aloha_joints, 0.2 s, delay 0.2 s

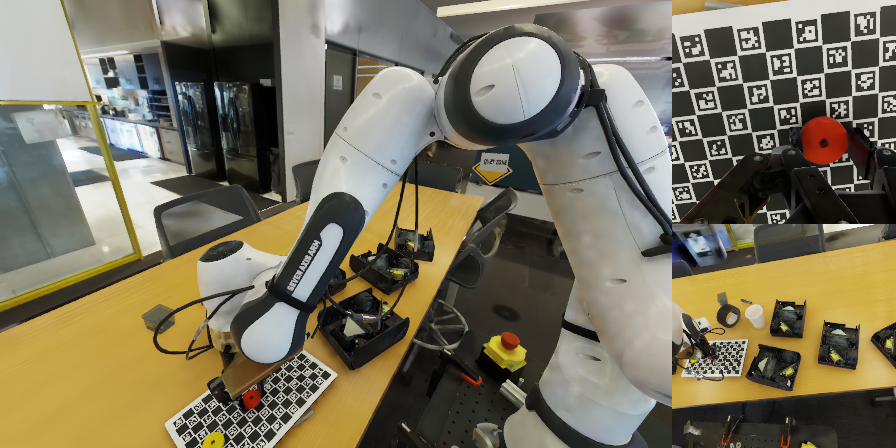R joints 12 32 18 -121 -17 147 48, 473 298 35, -7 -1 -100, 9 100 -1, 36. Camera 117 462 603, 59 -68 -42, -74 -67 4
[0.214, 0.561, 0.321, -2.106, -0.293, 2.572, 0.830, 0.43]

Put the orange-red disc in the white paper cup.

[0.114, 0.389, 0.358, -2.082, -0.183, 2.390, 0.671, 0.00]
